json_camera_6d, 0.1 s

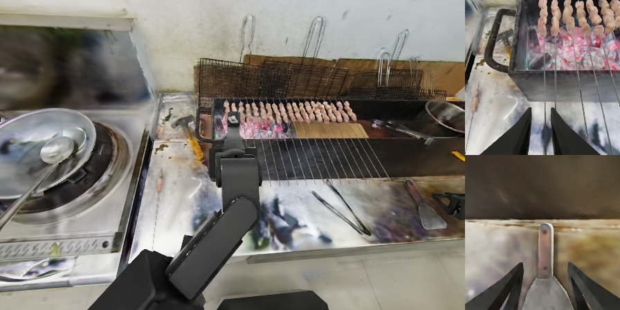R 750 147 660, -10 -28 95, 99 -3 10, 50. L -7 -2 478, -10 -22 97, 100 -2 10, 21. Camera 667, 7 -56 -83
{"right": {"position": [0.750, 0.147, 0.660], "rotation": [-0.006, -0.959, -0.282, 0.995, -0.035, 0.098], "gripper": 0.050}, "left": {"position": [-0.007, -0.002, 0.478], "rotation": [0.005, -0.976, -0.216, 0.995, -0.016, 0.095], "gripper": 0.021}}

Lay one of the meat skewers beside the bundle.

{"right": {"position": [0.750, 0.147, 0.660], "rotation": [-0.006, -0.959, -0.282, 0.995, -0.035, 0.098], "gripper": 0.050}, "left": {"position": [-0.008, 0.010, 0.490], "rotation": [-0.005, -0.981, -0.192, 0.995, -0.023, 0.096], "gripper": 0.022}}
